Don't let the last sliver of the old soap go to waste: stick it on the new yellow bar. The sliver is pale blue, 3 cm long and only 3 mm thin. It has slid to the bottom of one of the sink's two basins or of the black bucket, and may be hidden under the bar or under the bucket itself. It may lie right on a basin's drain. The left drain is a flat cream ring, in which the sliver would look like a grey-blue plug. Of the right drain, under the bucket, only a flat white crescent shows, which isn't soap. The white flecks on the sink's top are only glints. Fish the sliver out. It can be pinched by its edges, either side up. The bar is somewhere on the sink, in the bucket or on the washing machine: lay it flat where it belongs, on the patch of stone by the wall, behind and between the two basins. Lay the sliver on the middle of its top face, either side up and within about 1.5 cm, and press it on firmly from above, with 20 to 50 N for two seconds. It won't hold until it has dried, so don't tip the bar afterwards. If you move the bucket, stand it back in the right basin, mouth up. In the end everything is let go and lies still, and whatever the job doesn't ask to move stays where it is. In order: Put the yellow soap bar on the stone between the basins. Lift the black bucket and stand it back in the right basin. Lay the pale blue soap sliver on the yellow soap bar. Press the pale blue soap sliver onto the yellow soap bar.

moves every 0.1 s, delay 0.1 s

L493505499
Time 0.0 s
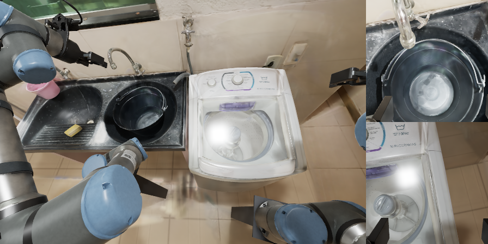C560 R612603326512588547597499476088 L403604382513588546597499475087

L487511498499501500500
L471524496498502500500
L462532494497502500500
L449542492497502499500
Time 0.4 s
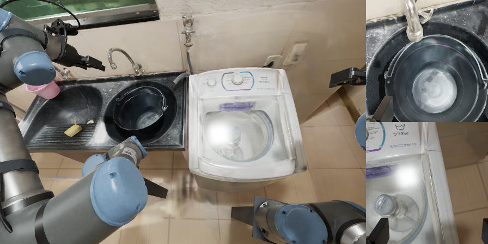C560 R612603326512588547597499476088 L394611381514589544596499473087

L446545491497503499500
L441548491497503499500
L442548492496503500500
L442548492496503500500
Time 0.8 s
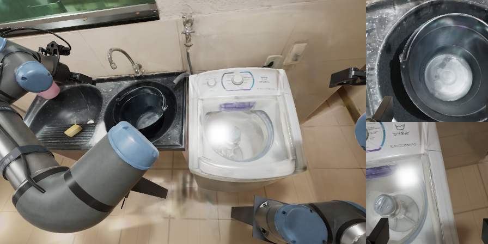C560 R612603326512588547597499476088 L374627378516590540595497470087

L442548492496504500500
L441549491497504499500
L441548491497503499500
L441549491497503500500
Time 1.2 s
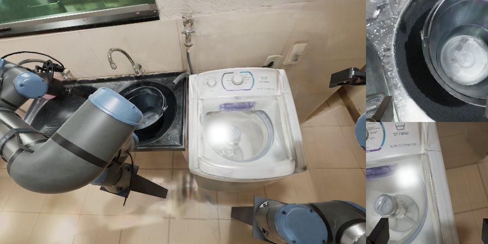C560 R612603326512588547597499476088 L353644375518592536594495466087

L442548491496503500500
L442549491496503500500
L442548491496503499500
L441547492497503500500
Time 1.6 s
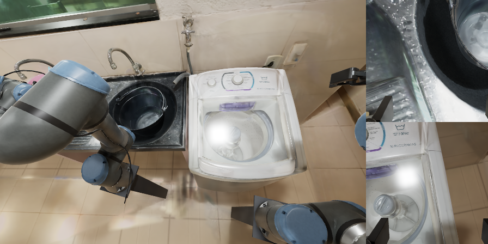C560 R612603326512588547597499476088 L332662372519593531593493463087

L441547492497503500500
L441548491497503500500
L441548491496503499500
L442546491496503499500
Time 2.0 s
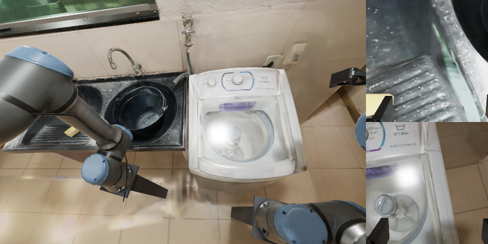C560 R612603326512588547597499476088 L311679369521594526591491459087

L444545492496503500500
L452539493497503500500
L460533494498502500500
L472522496
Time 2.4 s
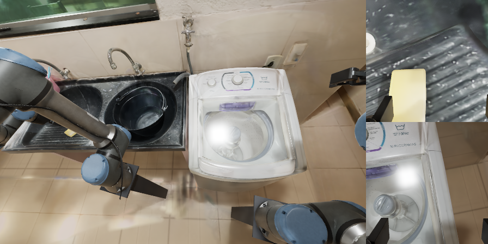C560 R612603326512588547597499476088 L294693367522595521589489457087

L479516497499501500500
L490508499
L495504499
hold
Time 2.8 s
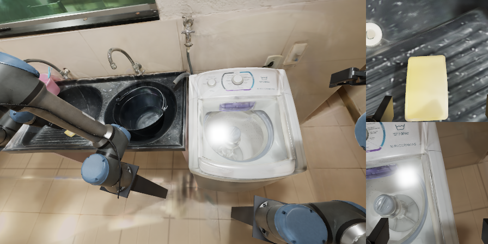C560 R612603326512588547597499476088 L289697366522595520589489456087

hold
L500506504499500499493
L499512508497500498493
L499523512496500497490
L498530513495500497500
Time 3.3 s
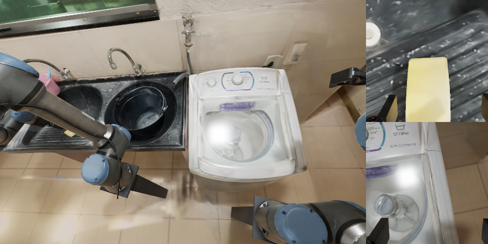C560 R612603326512588547597499476088 L288701368524595518589486456080

L500533506497500498500
L500529499
L501523494
L501519495
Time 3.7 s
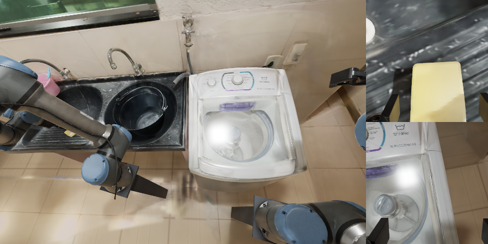C560 R612603326512588547597499476088 L288712369526595515589483457077

L501510497
L501504499
L500500500500500500460
L500500500500500500460
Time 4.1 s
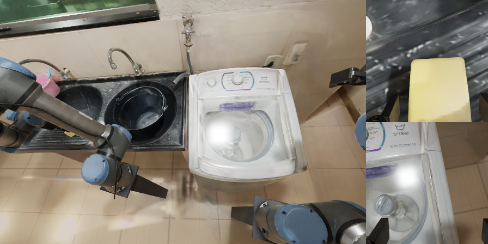C560 R612603326512588547597499476088 L289714368526595515589483457076

L500500500500500500460
L500500500500500500460
L500500500500500500460
L500500500500500500460
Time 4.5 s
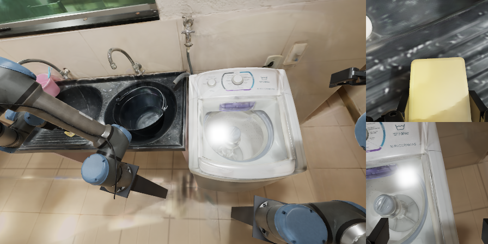C560 R612603326512588547597499476088 L289714368526595515589483457057

L500500500500500500460
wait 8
L500491500
L499483499
L501470505
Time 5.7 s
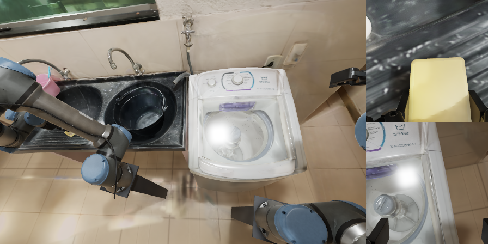C560 R612603326512588547597499476088 L289712368526595515588483457057

L503465510501501500490
L515469528504502500490
L525478541506504500490
L536486556507505501490
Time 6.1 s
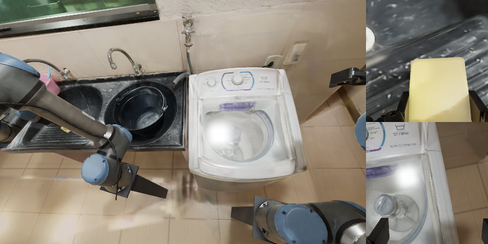C560 R612603326512588547597499476088 L293702376527595518587484454057

L540487561507506501490
L542487565508506500490
L542486565509506500490
L541485565509505500490
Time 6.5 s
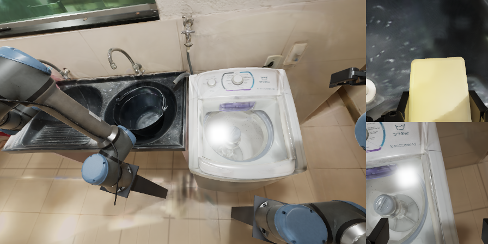C560 R612603326512588547597499476088 L308698398528593525584489447057

L542486565508505500490
L541486565508506500490
L541487565507506500490
L540487565507506500490
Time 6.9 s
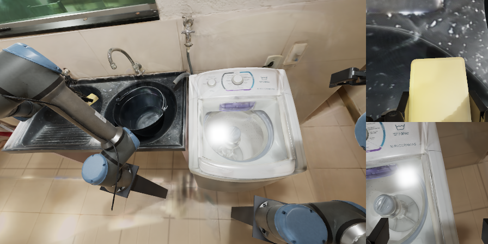C560 R612603326512588547597499476088 L323693421530590532580495440057

L539487564506506500490
L534493556506505500490
L529499549505504500490
L519514534503503499490
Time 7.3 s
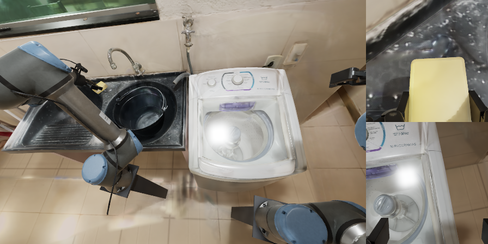C560 R612603326512588547597499476088 L336690441532588536576499435057

L513525524502502500490
L506529510
L503524504
L501513500
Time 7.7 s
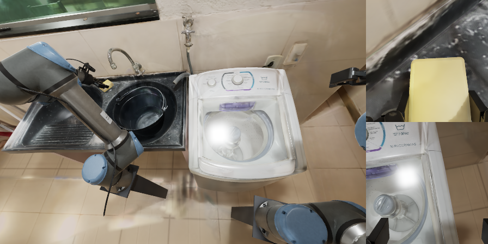C560 R612603326512588547597499476088 L339698447533587537575500434057

L500506500
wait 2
L500501500
L500502500
hold
L500502500
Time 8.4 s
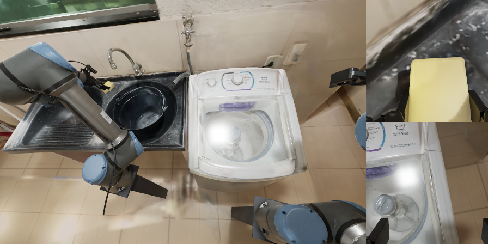C560 R612603326512588547597499476088 L339700447533587537575500434057

L500503500
L500500500
hold
hold
hold
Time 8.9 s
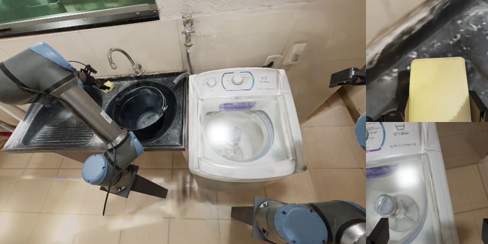C560 R612603326512588547597499476088 L339700447533587537575500434057

L500499499500500500517
L500499500500500500517
L500499500500500500517
L500499500500500500514
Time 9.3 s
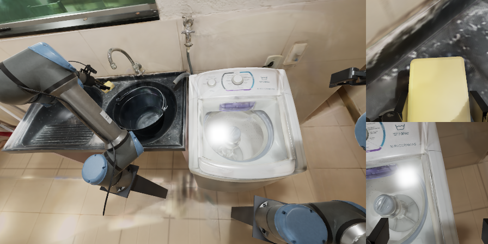C560 R612603326512588547597499476088 L339700447533587537575500434072

hold
hold
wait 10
R492504502499501501500 L499496499500504502500
R484508503 L499491499499508504500
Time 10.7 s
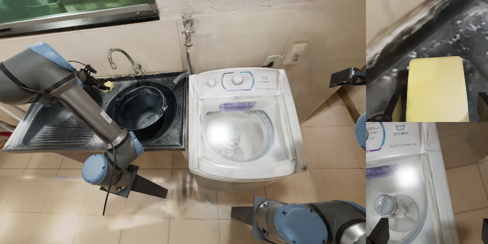C560 R612603327512588547597500476088 L339700447533587537574500433074

R466517506498503502500 L498480497499517507500
R454523508497504503500 L498474495498522509500
R439529512496505505494 L494468488498530513500
R435531513496506505494 L491468483497533514500
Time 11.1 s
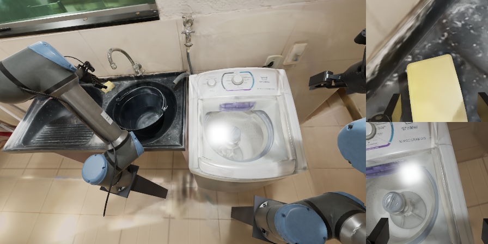C560 R597610330510590543596503472088 L338692445531591527555506417074

R431534513495506505491 L488470476497536515492
R431534513495506505500 L486473473497536515492
R432534513495506505494 L485475470497536516487
R431533514496506505500 L484475471497536515495
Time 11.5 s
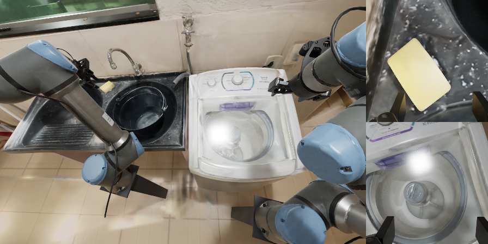C560 R572622335507592537593507464079 L333681436522597511511509401066

R431533513496506505494 L485476472497534514491
R431534513495506505500 L486477473497532514495
R431534513495506505493 L489481477498527512493
R431534513495506505500 L491485480498523510500
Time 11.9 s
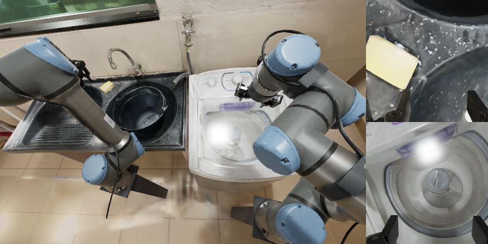C560 R547634340504595531590510457072 L327673426507600502470504405056

R430532513496506505493 L493490486499516506500
R431533513496506505500 L495492489499512505500
R431533514496506505494 L498497495499506502500
R431533514495506505500 L499499497
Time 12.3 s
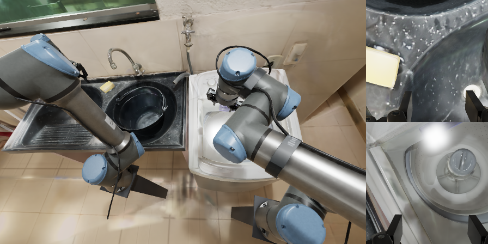C560 R523646345500596527585514450065 L325669422500600500454500411054

R431532513495506505494 L501501500
R430533513495506505500 L501502500
R430533513496506505494 L501502500
R430533514496506505500 L501502500
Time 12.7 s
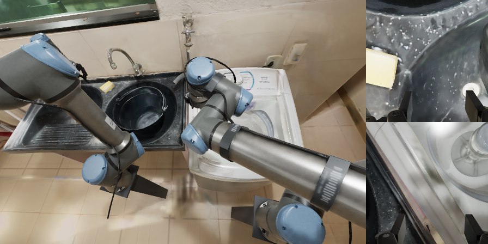C560 R498657350496598521580516442059 L325669422500600500454500411054

R431533513496506505494
R431534513495506505500
R431533513495506505494
R431533513495505505500
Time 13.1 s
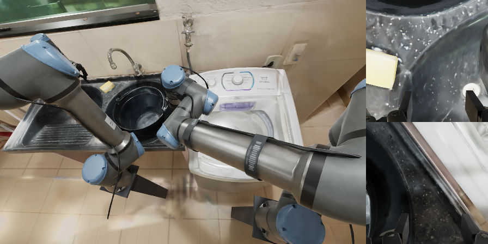C560 R473669355491598516575517436053 L325669422500600500454500411054

R432533513496505505494
R434532512496505505500
R443528510497505504495
R452524509497504503500
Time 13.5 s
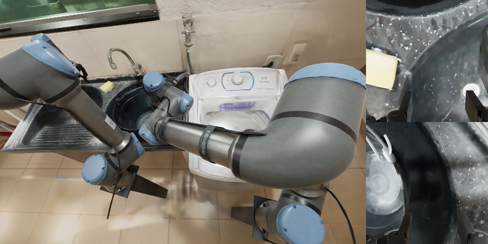C560 R450680360486598512569518430047 L325669422500600500454500411054

R467517506498503502500
R476512505498502502500
R488506501
R494503501
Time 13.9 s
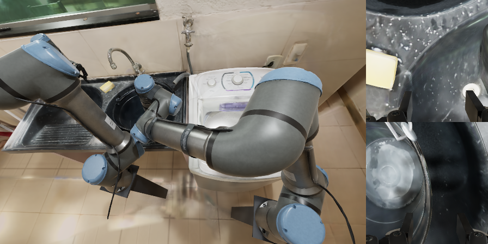C560 R440685362484598510567518428045 L325669422500600500454500411054

hold
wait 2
R498508500
R497515501
R496525502
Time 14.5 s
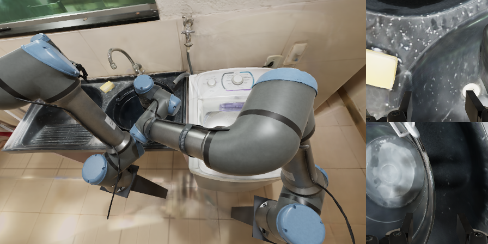C560 R439687362484598510567519428045 L325669422500600500454500411054

R496530502
R495534503
R495534503
R496528502
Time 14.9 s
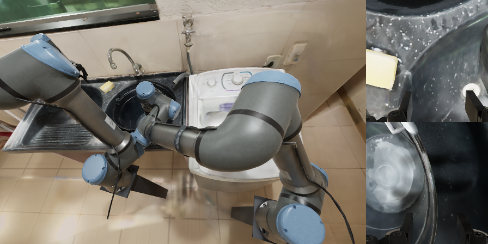C560 R438698363484598510567519428045 L325669422500600500454500411054

R497521501
R499511500500501500460
R500506500500501500460
R500501500500501500460
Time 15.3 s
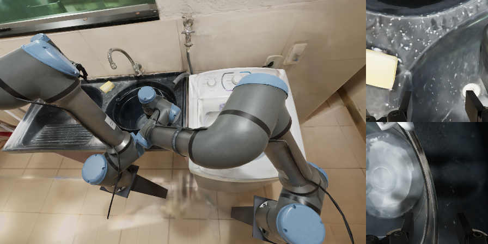C560 R437703363484598510566519427028 L325669422500600500454500411054

R500500500500500500473
R500500500500500500488
R501501499500500499493
R501501499500500499493
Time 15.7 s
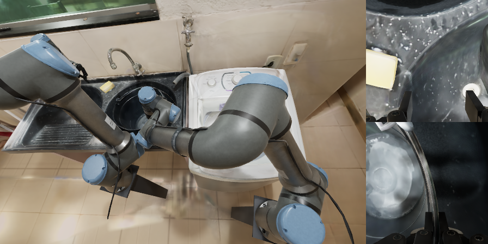C560 R437703364484598511566519427007 L325669422500600500454500411054

R500501499500500500493
R500501500
hold
hold
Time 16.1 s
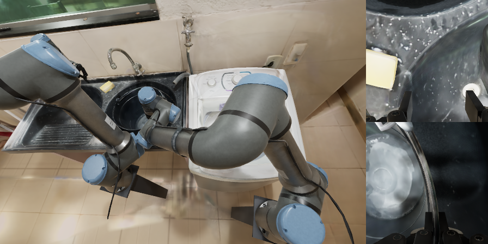C560 R437703364484598511566519427007 L325669422500600500454500411054

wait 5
R500491498
R500483496501500501493
R499463493503500503493
R497449491505500505494
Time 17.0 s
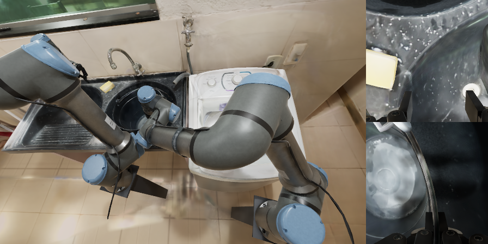C560 R437699362483598512566520427005 L325669422500600500454500411054

R499437490506500505495
R502435489506500505495
R513435486505500505494
R520435484504500505494
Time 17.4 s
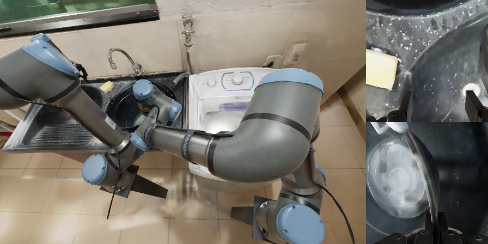C560 R438677358478596518565528429006 L325669422500600500454500411054

R535438482502500503494
R543441480
R553446479
R556447479
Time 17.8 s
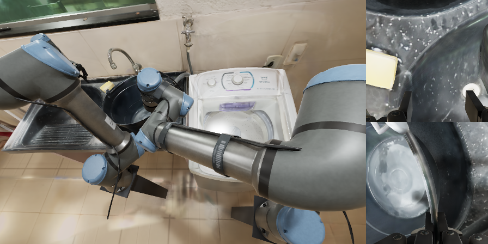C560 R452657350476595519564531430006 L325669422500600500454500411054

R560452480
R563455481
R566460483
R568463484
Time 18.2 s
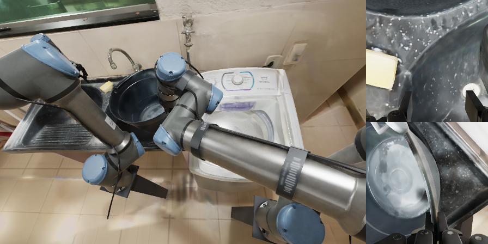C560 R474642343476595519564531430006 L325669422500600500454500411054

R570467484
R571468485
R570471486
R569473487
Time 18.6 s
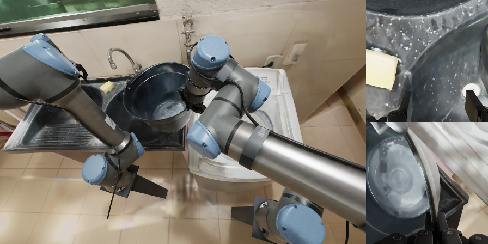C560 R500631338476595519564531430006 L325669422500600500454500411054

R559478489
R551481491
R534486493
R526490495
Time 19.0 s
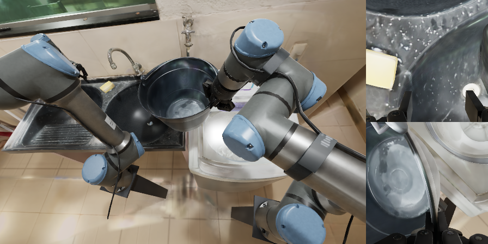C560 R519624334475595519564531430006 L325669422500600500454500411054

R511494498
R506497500
hold
R500498500
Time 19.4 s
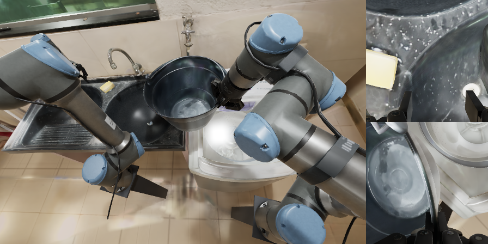C560 R522623333475595520564531430006 L325669422500600500454500411054

R500498500
R500498500
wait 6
L505505498500502500500
L511511496501504500500
L525522492501510501500
L534529490501514501500
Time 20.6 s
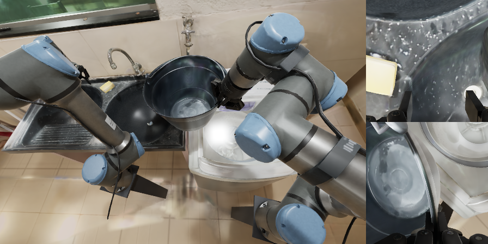C560 R522623333475595520564531430006 L329673420500600500450501413054

L545539487501519501495
L548543485501521501495
L552546484502523501493
L551546484502522501500
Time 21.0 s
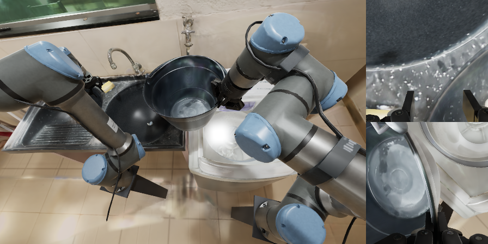C560 R522623333475595520564531430006 L346689415499600502430501429049

L551546484502522501500
L552547484501522501500
L552548484501522501500
L552549484501522501500
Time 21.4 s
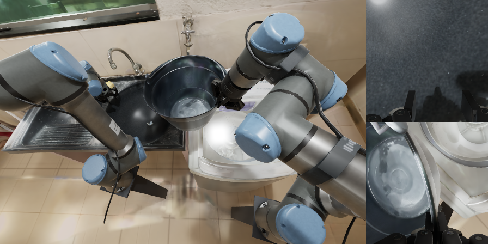C560 R522623333475595520564531430006 L364706409499600504413501451047

L551548484502522501495
L552548484501522501495
L552548484501522500493
L552549484501522501500
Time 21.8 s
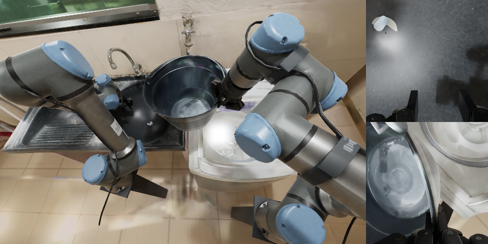C560 R522623333475595520564531430006 L383723404499600506403500476042

L549547484501521500500
L548545485501521501500
L540538487501517500500
L535533489501515501500
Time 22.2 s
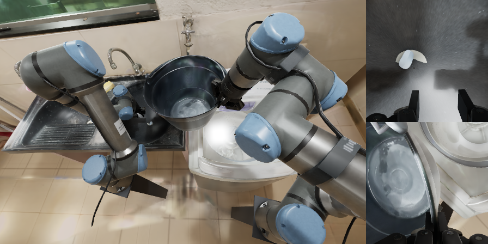C560 R522623333475595520564531430006 L400739398500600507400500502040

L523522492501510500500
L517516495500508500500
L507507497500503500500
L504503499
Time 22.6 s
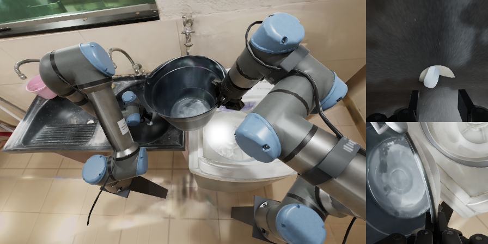C560 R522623333475595520564531430006 L407746396501600508401500512040

hold
hold
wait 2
L500503501500503500494
L500506501500507501494
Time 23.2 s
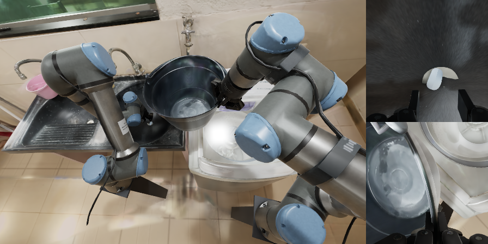C560 R522623333475595520564531430006 L407746396500600508401500512040

L500513501500514501489
L500517501500519502494
L501522501500520501491
L501523502501517501500
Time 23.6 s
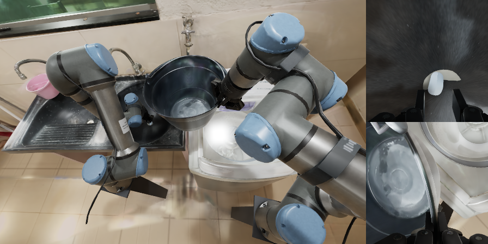C560 R522623333475595520564531430006 L407751396500600508405498532029

L501521502500510501500
L499517502500505501500
L499509501
L500505500
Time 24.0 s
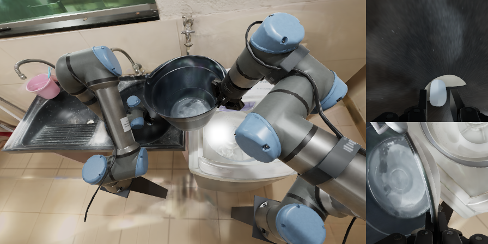C560 R522623333475595520564531430006 L407758396500600508409497541024

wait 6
L500501500
hold
L500502500
hold
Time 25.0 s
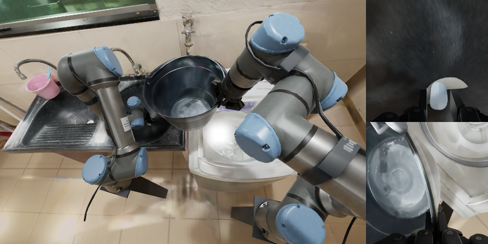C560 R522623333475595520564531430006 L407758396500600508409497541024

L500502500
hold
L500501500
L500501501
L500502501
hold
